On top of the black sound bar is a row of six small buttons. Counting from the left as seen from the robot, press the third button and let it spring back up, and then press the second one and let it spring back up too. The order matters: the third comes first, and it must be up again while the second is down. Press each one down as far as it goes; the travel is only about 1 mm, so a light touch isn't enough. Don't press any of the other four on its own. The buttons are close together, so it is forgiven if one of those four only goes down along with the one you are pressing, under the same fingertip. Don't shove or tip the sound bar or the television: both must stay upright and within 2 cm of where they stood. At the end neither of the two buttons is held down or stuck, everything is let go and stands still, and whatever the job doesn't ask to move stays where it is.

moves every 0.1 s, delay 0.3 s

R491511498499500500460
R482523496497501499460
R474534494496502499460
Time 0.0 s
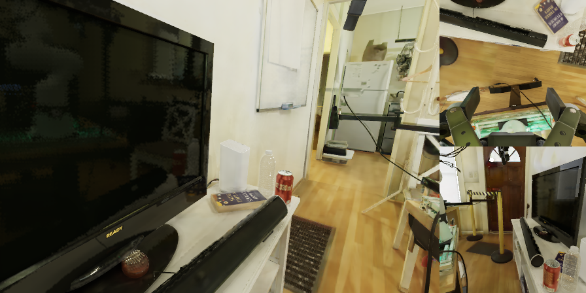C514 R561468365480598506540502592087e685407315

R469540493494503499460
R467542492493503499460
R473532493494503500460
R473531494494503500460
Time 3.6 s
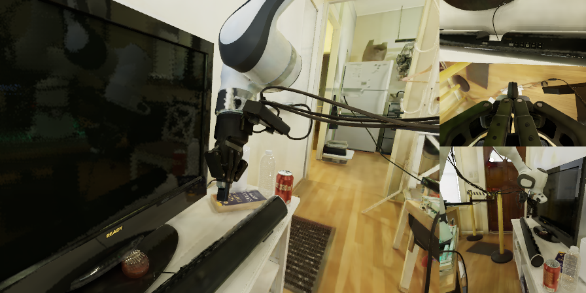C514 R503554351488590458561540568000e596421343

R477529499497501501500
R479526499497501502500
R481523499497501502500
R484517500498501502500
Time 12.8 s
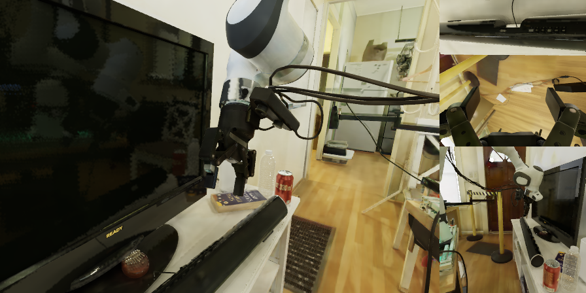C514 R504547341485587452561546564087e602416341

R502494500
hold
R501502500
R500503500
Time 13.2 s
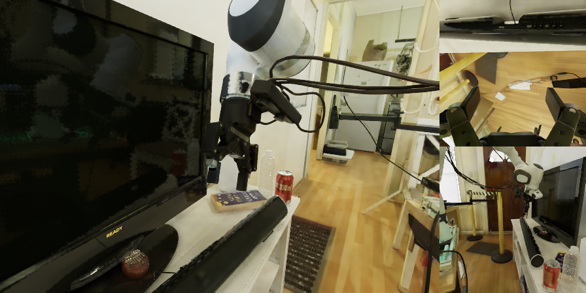C514 R506543341487587453562544565087e603415341

R499503500
R498502500
R498502501
R498502501
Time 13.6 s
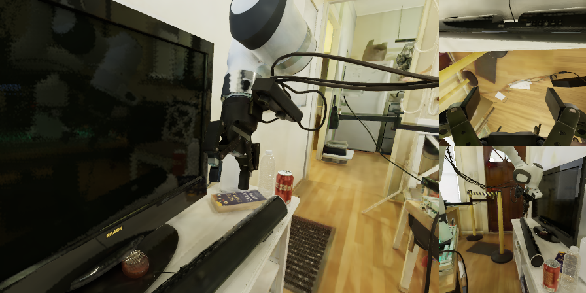C514 R506544341488587453563544565087e604414340

R498502501
R498502501
R498502501
R498502501
R498501501
R498501501
R498500501
R497500501
R497500501
R498500501
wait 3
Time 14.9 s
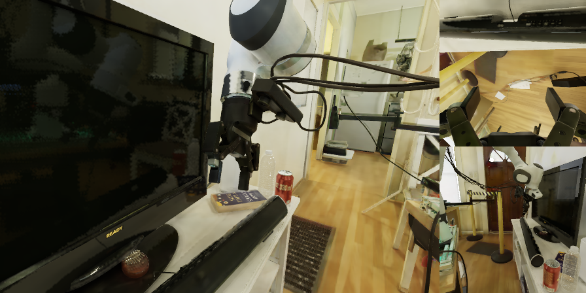C514 R506544341488587453563544565087e603414340

hold
hold
hold
hold
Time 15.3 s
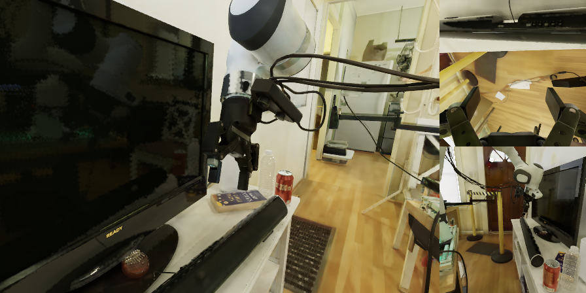C514 R506544341488587453563544565087e603415340

hold
hold
hold
hold
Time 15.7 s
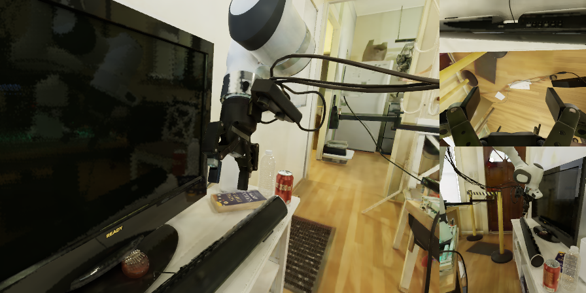C514 R506544341488587453562544565087e603415340

done
